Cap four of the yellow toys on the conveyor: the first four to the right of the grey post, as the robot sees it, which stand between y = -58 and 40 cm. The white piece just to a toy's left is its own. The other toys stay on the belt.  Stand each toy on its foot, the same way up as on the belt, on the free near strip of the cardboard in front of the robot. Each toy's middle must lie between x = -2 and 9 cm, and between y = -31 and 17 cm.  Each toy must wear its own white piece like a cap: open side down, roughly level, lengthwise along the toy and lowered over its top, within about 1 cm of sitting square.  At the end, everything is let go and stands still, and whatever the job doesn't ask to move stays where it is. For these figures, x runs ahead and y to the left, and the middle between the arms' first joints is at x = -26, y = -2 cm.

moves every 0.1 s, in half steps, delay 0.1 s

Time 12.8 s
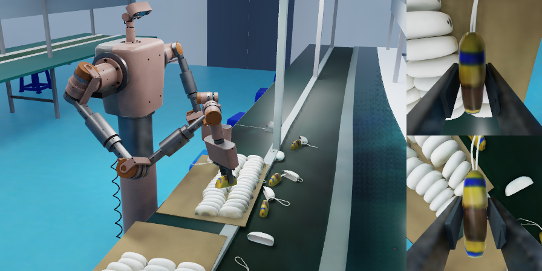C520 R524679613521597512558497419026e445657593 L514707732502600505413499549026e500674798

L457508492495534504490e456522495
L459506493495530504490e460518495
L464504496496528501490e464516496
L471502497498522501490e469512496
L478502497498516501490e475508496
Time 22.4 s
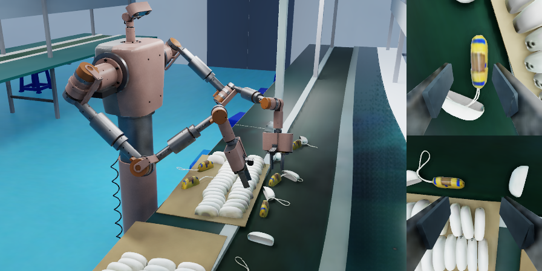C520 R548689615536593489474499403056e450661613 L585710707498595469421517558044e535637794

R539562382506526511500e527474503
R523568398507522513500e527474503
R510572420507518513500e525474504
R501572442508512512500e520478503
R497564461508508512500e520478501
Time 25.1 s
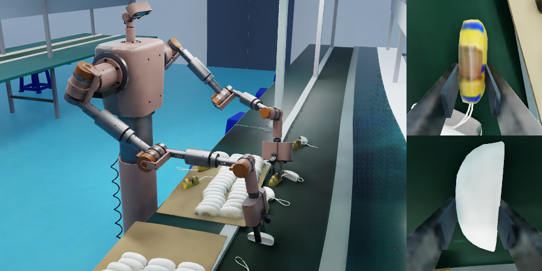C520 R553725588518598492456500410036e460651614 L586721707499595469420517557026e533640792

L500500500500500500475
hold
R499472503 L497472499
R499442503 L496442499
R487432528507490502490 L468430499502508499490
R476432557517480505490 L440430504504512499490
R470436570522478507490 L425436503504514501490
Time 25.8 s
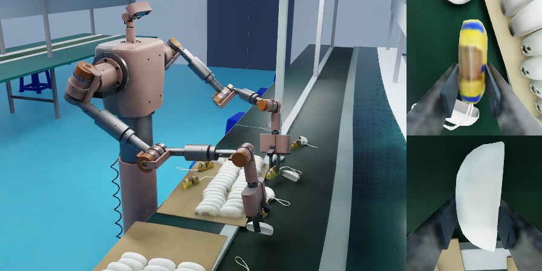C520 R550712593516599498463504407036e460652615 L579708707498595470422517560026e534640796

R467440573524480506490 L420442503504516501490
R467440575524480506490 L420442503504516499490
R467442575522478507490 L418442504502516499490e492516507
R467442575522478507490e506492500 L418442504503516501490e489518498
R467440573522478507490e508490499 L418442502504514501490
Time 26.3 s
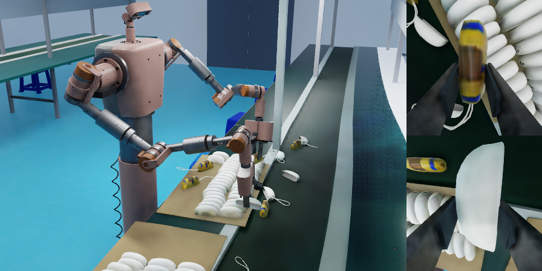C520 R541697614507597522481523404036e461651617 L557694709493597475431513571026e534642800

R472452559522476507490 L434454500504514501490
R479464543522478507490 L451464500503516501490
R491480522512488504490 L475480501502508499490e494506489
R499494504 L494494500e493510492
hold
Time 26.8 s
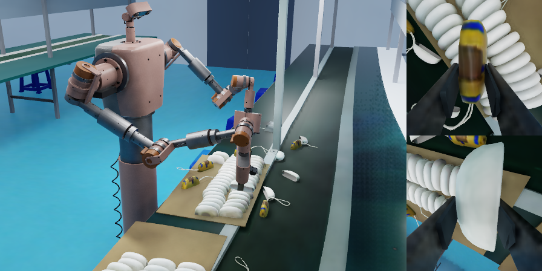C520 R536689623498594535494535406036e464648617 L547686708491597478437511577026e533643798

hold
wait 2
L487512498e491512499
L449540499503504501490e467546497
L399568502503506501490e432586494
L358580502499504503490e399614498
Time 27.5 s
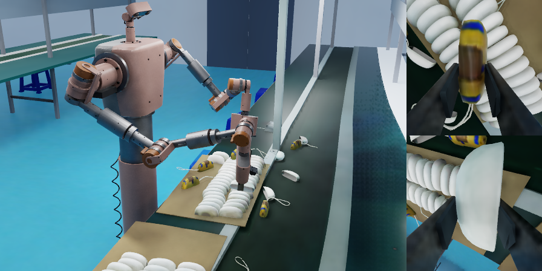C520 R536689623498594535494535406036e464648617 L538693709491597479438511578026e524652798

L339574502495502504490e375620500
L336554505492496507490e361610503
L350532509491492510490e362590505
L384514509492490507490e383564506
L430506506494492506490e425536503
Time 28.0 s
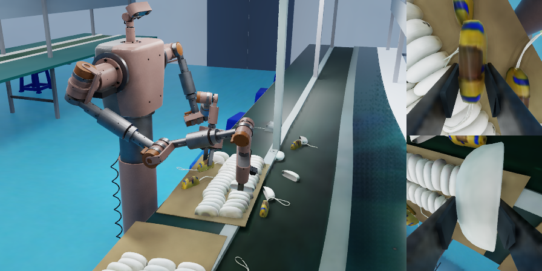C520 R536689623498594535494535406036e464648617 L500705710488596474434512574026e497675798

L471502502e469514503
L494500502
hold
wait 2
L500510500
L500520500
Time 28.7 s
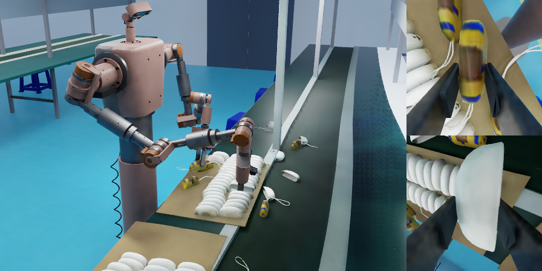C520 R536689623498594535494535406036e464648617 L496706711487595472433512573026e489679799

L500522500
L501522502
L501524502
L500524500
L500522500
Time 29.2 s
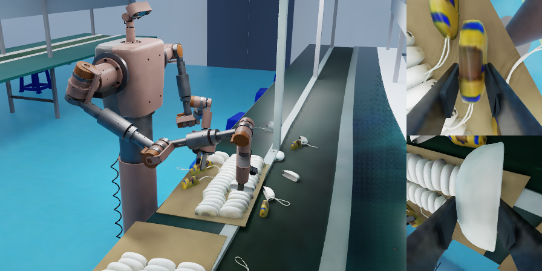C520 R536689623498594535494535406036e464648617 L497712711487595472433512573026e488680801

L498520501
L499520503
L501520502
L500512500
Le490504495
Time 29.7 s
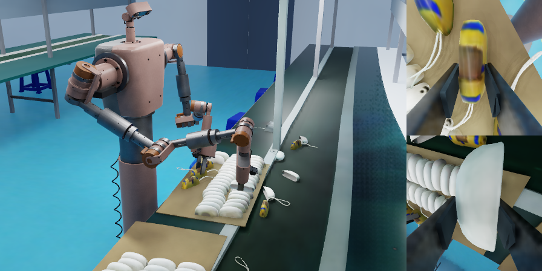C520 R536689623498594535494535406036e464648617 L497716711487595472433512573026e487681803

L500500500500500500519e490504495
L500500500500500500519
L500468500500500500510
L501436497
L522422467488502496508
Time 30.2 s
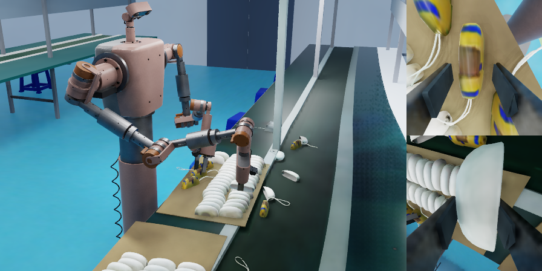C520 R536689623498594535494535406036e464648617 L496710711486595473433512573044e487680800

L539422442476502494508
L550432431472500493500
L554438425472500493500
L554440425472500493500e547476490
L554442425472502493500e552472496
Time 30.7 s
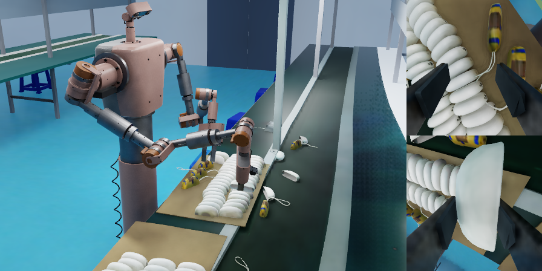C520 R536689623498594535494535406036e464648617 L508692692491586450435533568052e494676794

L557444429473502490500
L557442427472500493500
L546452439472500493500e532482506
L536462451472500493500e530488525
L518484479485502495500
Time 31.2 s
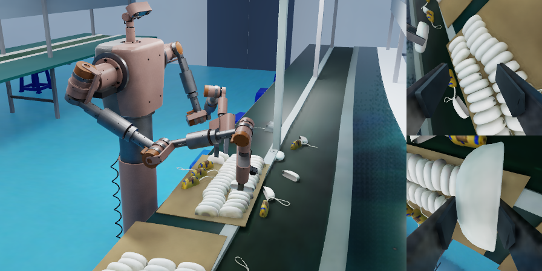C520 R536689623498594535494535406036e464647617 L521678675497570429439555557052e502671793

L506498498
hold
hold
R496504508505496502490e501498504
R484510531517486507490e508492512
R470516564532474512490e515484524
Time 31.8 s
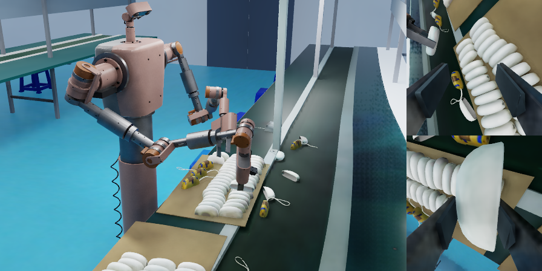C520 R535690626495591540498540408036e465646618 L522678675497569428439556557052e504671795

R455514599546462515490e522476531
R444502628557452516490e523470534
R436486642562448512490e524468536
R435470640560450506490e518472534
R444464616550458503490e514480527
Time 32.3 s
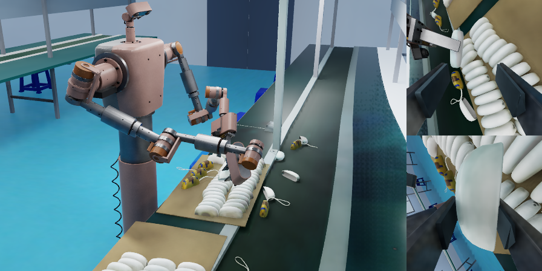C520 R520689657462561569526579444036e469640625 L522678675497569428440556557052e504671795

R462472571530474502490e508486516
R486486526511490502490e503496508
R498498505
hold
hold
